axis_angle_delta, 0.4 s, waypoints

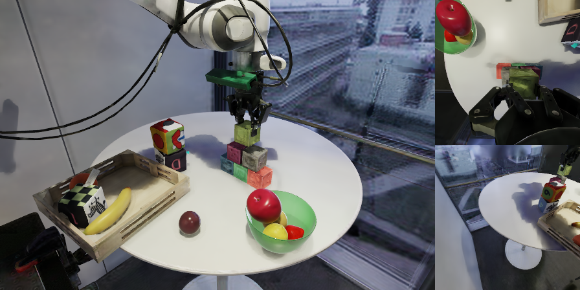R 705 -71 171, -1 -3 -100, -2 100 -3, 46. Camera 190 -490 483, 60 64 -48, 72 -69 0

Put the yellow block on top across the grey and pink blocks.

position: 1.1 0.6 -0.3; rotation: 0.74 -0.06 0.67 2.3; gripper: 0.6
